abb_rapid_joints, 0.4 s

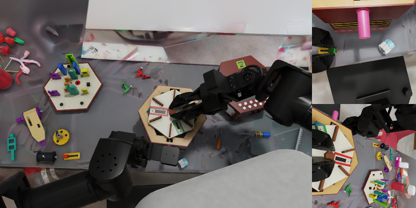R joints -41 -47 64 -102 -24 17 48, 377 -7 148, -6 77 -63, 100 9 1, 20. L joints -23 39 -72 -119 -40 57 -70, 255 86 18, -4 -16 -99, -97 25 0, 9. Camera 151 56 914, 31 -2 -95, -5 -100 0
T_ROB_R: MoveAbsJ [-40.8,-46.6,64.0,-101.6,-24.4,17.4,48.4], vmax, fine, tool0;
T_ROB_R: g_MoveTo 19.6;
T_ROB_L: MoveAbsJ [-22.6,39.1,-72.2,-119.4,-40.3,57.4,-70.4], vmax, fine, tool0;
T_ROB_L: g_MoveTo 9.0;

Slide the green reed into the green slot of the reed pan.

T_ROB_R: g_MoveTo 0.0;
T_ROB_L: MoveAbsJ [-27.4,41.1,-74.2,-126.1,-43.3,57.2,-78.9], vmax, fine, tool0;
T_ROB_L: g_MoveTo 0.0;
